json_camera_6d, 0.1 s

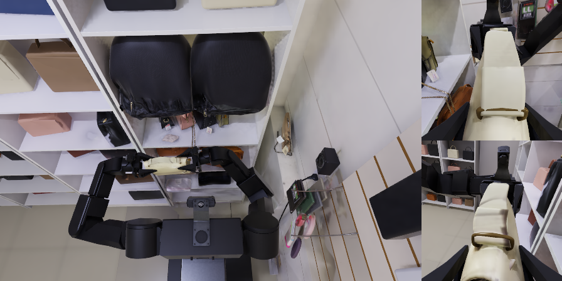R -139 99 1084, -98 19 5, -15 -89 42, 51. L -254 110 1098, 100 -2 6, 5 90 -43, 53. Camera 1446, -2 -51 -86
{"right": {"position": [-0.139, 0.099, 1.084], "rotation": [-0.126, -0.407, -0.905, -0.153, -0.893, 0.423], "gripper": 0.051}, "left": {"position": [-0.254, 0.110, 1.098], "rotation": [0.048, -0.436, -0.899, 0.048, 0.900, -0.434], "gripper": 0.053}}

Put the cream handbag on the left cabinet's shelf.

{"right": {"position": [-0.139, 0.099, 1.084], "rotation": [-0.126, -0.407, -0.905, -0.153, -0.893, 0.423], "gripper": 0.012}, "left": {"position": [-0.251, 0.110, 1.098], "rotation": [0.045, -0.434, -0.900, 0.042, 0.901, -0.432], "gripper": 0.012}}
